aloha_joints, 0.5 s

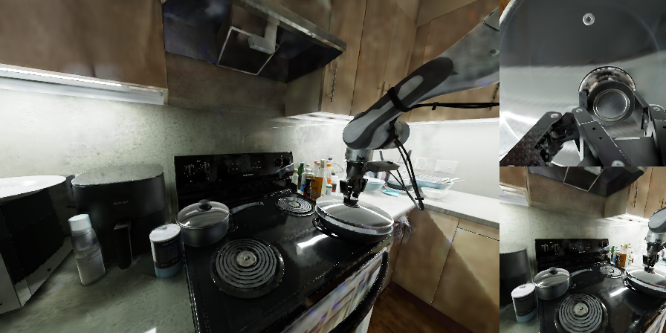R joints -5 2 -14 -128 1 131 -16, 502 -166 122, -1 1 -100, 4 100 1, 47. Camera 164 464 377, 89 -42 -20, -42 -91 2
[-0.084, 0.040, -0.240, -2.235, 0.020, 2.279, -0.280, 0.53]

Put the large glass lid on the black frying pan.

[-0.091, 0.097, -0.241, -2.214, 0.054, 2.287, -0.302, 0.07]
